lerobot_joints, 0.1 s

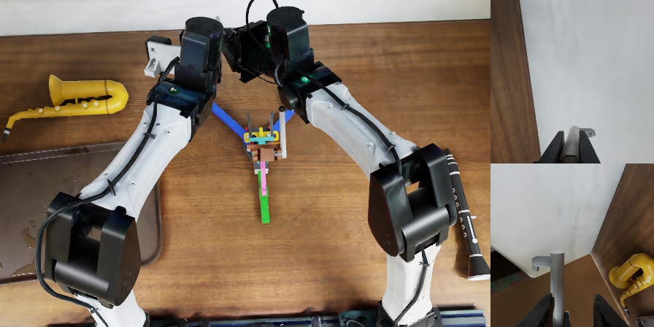R joints 24 120 96 3 -21 101, 542 56 240, 65 68 -34, -44 -3 -90, 27. L joints -22 107 87 -7 -19 -100, 537 94 254, 90 0 -44, 44 2 90, 10. Camera 27 35 890, 36 -1 -93, -4 -100 0
{"right_j1.pos": 24.1, "right_j2.pos": 119.8, "right_j3.pos": 95.6, "right_j4.pos": 2.7, "right_j5.pos": -20.6, "right_j6.pos": 101.4, "right_grip.pos": 29, "left_j1.pos": -22.3, "left_j2.pos": 106.9, "left_j3.pos": 86.8, "left_j4.pos": -7.2, "left_j5.pos": -19.3, "left_j6.pos": -100.3, "left_grip.pos": 11}

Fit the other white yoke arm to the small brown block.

{"right_j1.pos": 22.8, "right_j2.pos": 115.3, "right_j3.pos": 91.7, "right_j4.pos": 3.5, "right_j5.pos": -21.7, "right_j6.pos": 100.7, "right_grip.pos": 28, "left_j1.pos": -22.3, "left_j2.pos": 106.6, "left_j3.pos": 86.3, "left_j4.pos": -6.6, "left_j5.pos": -19.8, "left_j6.pos": -100.3, "left_grip.pos": 0}
